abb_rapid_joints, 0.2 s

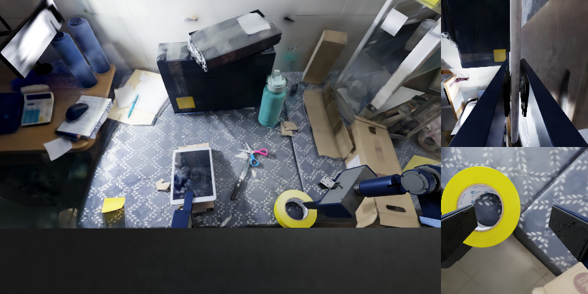R joints -107 65 104 -133 44 102 -33, 356 -314 103, 24 24 -94, 71 -70 0, 85. L joints -53 -97 143 -75 129 61 -28, 360 105 82, 98 -3 -21, -21 -3 -98, 7. Torso joints 571. Base. Head 0 57. Camera 120 2 776, 54 0 -84, 0 -100 0
T_ROB_R: MoveAbsJ [-106.5,65.1,104.4,-133.5,43.7,101.7,-33.0], vmax, fine, tool0;
T_ROB_R: g_MoveTo 85.1;
T_ROB_L: MoveAbsJ [-53.2,-97.5,143.2,-74.7,129.5,61.1,-27.8], vmax, fine, tool0;
T_ROB_L: g_MoveTo 7.3;
Set_torso [570.8];
Set_base [0.0,0.0,0.0];
Set_head [0.0,57.1];

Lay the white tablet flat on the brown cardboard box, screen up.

T_ROB_R: g_MoveTo 86.0;
T_ROB_L: MoveAbsJ [-53.3,-97.5,143.1,-74.6,129.5,61.0,-27.8], vmax, fine, tool0;
T_ROB_L: g_MoveTo 0.0;
Set_base [0.0,-0.1,0.0];
Set_head [0.0,57.0];
